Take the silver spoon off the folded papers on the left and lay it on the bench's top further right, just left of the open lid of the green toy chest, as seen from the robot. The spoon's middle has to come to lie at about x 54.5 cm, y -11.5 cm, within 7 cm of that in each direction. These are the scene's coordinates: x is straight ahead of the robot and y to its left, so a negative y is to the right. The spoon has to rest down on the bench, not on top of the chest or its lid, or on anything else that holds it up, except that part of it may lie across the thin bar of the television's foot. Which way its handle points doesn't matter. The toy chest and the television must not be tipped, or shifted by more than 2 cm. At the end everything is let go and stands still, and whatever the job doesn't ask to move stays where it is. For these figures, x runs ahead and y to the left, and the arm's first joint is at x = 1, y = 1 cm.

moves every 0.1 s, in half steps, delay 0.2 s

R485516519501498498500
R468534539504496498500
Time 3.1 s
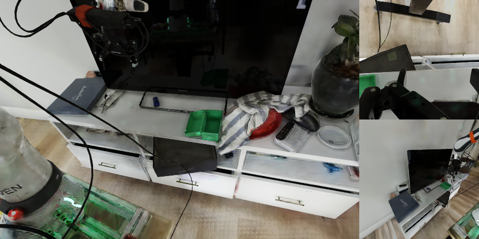C546 R443580380480595478405487529087e398467302

R468534539
R459544547505498496500
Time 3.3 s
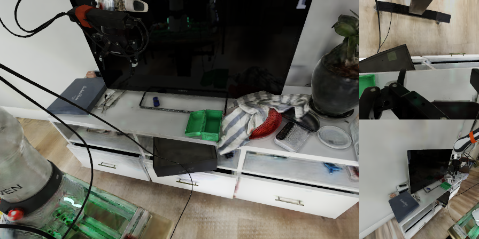C546 R442581382480596478405487527087e398467303

R457550553505500496500
R449556560506500495500
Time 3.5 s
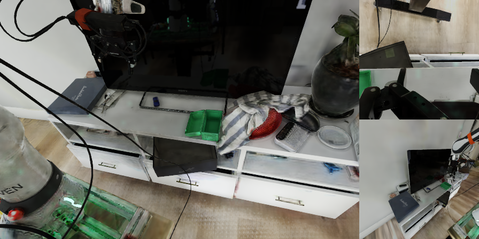C546 R440584385482596479404487525087e399467305

R460544545
R459546547505500496500
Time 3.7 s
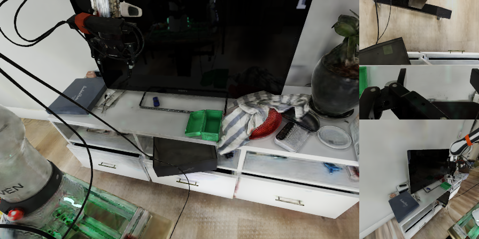C546 R436587389483596480404488524087e399467308

R458548551507500498500
R452554559507498498500
